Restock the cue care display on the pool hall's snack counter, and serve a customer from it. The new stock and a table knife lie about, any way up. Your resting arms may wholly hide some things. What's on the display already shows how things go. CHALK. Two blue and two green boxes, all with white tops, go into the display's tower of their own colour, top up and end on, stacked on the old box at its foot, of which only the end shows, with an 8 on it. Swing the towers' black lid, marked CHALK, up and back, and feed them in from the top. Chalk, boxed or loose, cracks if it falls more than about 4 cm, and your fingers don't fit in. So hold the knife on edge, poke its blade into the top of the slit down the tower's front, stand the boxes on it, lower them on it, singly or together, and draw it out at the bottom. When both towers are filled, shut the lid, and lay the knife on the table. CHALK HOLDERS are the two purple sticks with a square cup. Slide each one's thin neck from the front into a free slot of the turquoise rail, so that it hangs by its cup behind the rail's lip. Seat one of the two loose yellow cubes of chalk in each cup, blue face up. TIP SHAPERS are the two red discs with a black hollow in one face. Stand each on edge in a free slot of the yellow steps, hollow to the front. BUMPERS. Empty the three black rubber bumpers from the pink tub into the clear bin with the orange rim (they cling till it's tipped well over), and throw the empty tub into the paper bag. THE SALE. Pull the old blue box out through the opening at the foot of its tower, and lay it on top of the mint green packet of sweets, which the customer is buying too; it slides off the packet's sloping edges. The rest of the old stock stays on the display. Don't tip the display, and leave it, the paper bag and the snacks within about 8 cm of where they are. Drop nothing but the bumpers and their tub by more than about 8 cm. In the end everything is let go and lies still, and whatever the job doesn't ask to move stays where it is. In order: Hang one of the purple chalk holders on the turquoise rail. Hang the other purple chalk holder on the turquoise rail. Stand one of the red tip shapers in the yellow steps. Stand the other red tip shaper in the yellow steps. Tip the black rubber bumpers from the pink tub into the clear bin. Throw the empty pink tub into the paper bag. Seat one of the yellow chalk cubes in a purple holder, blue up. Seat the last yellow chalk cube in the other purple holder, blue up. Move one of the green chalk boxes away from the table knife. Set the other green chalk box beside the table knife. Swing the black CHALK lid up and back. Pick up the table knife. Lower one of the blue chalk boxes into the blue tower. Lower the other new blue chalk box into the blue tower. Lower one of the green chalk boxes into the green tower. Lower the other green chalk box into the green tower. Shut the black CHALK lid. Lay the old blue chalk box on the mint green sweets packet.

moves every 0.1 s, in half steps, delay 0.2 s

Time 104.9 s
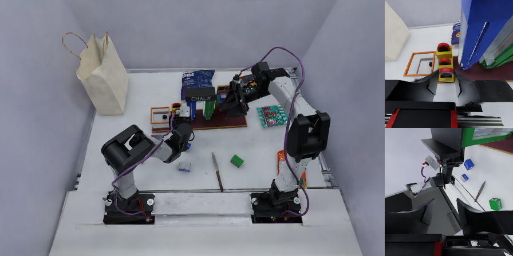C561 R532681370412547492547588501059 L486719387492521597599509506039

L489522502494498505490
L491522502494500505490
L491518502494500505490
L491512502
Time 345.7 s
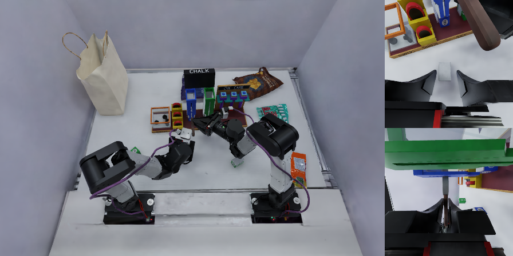C561 R503708379423501564500600498012 L492733358522549584597500475055

L497504508
L498500507
L498500507
L497502505
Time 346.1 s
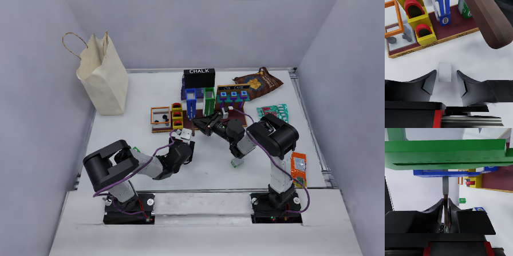C561 R503708379423501564500600498012 L492734358522549585597500475055

L497502505
L498502504
hold
hold
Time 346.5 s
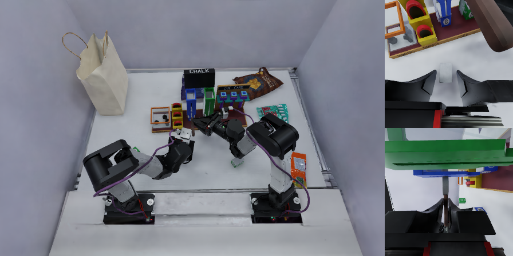C561 R503708379423501564500600498012 L491734359521549585597500476055

hold
hold
L503500500497500500464
L500500500497500500464
